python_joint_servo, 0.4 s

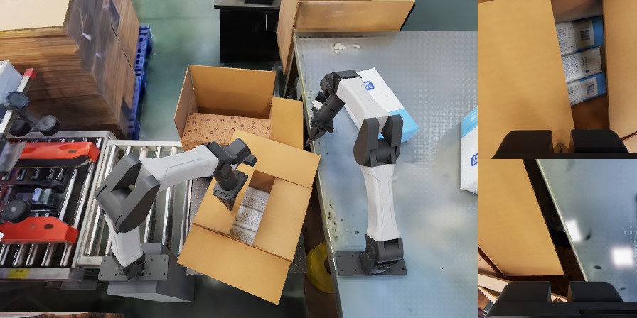R joints 7 147 133 -86 -23 26, 403 -213 365, -21 37 -91, -37 -89 -27, 0. L joints -49 109 73 -47 16 -17, 171 66 353, -12 -27 -95, -52 -80 29, 0. Camera -122 46 1212, 48 -1 -88, -2 -100 0
right.servo_j([0.131, 2.573, 2.324, -1.495, -0.401, 0.447])
right.gripper.move(0.000)
left.servo_j([-0.847, 1.895, 1.273, -0.821, 0.279, -0.303])
left.gripper.move(0.000)

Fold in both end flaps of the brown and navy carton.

left.servo_j([-0.856, 1.934, 1.277, -0.781, 0.247, -0.349])
